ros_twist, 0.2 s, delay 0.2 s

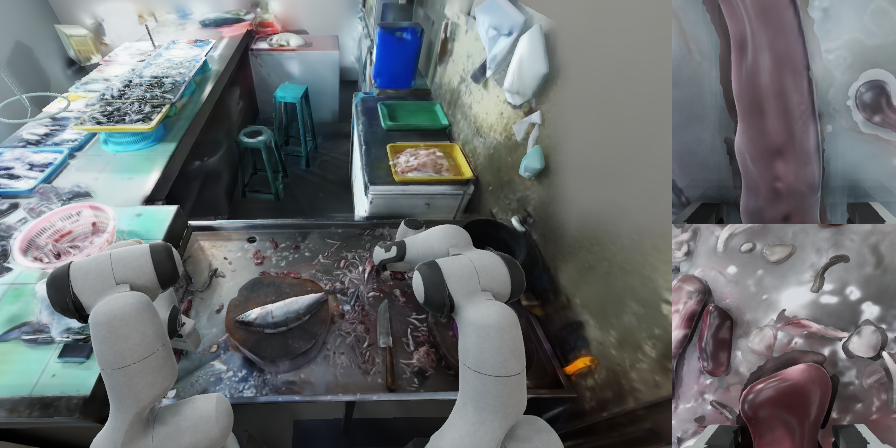R 628 -245 98, 1 3 -100, -2 -100 -3, 45. L 300 573 16, -32 4 -95, -12 -99 0, 62. Camera -86 -12 1129, 68 2 -73, 4 -100 1

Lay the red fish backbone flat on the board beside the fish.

right_twist: {linear: {x: 0.015, y: -0.080, z: 0.101}, angular: {x: 0.09, y: -0.01, z: 0.23}}
right_gripper: {position: 0.048}
left_twist: {linear: {x: 0.000, y: 0.000, z: 0.000}, angular: {x: 0.00, y: 0.00, z: 0.00}}
left_gripper: {position: 0.062}
